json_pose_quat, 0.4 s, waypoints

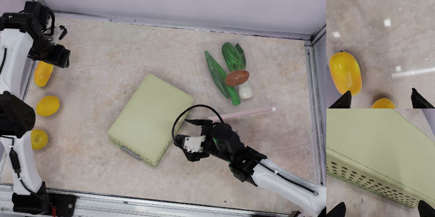R 268 -50 90, 38 72 -58, 89 -10 45, 90. L 483 434 109, 9 1 -100, -20 -98 -2, 76. Camera 71 20 920, 32 2 -95, 10 -100 1
{"right": {"position": [0.268, -0.050, 0.090], "rotation": [0.115, -0.597, -0.659, -0.443], "gripper": 0.090}, "left": {"position": [0.483, 0.434, 0.109], "rotation": [0.007, -0.994, 0.099, -0.045], "gripper": 0.076}}

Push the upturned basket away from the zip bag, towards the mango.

{"right": {"position": [0.268, -0.054, 0.069], "rotation": [0.204, -0.714, -0.533, -0.405], "gripper": 0.082}}
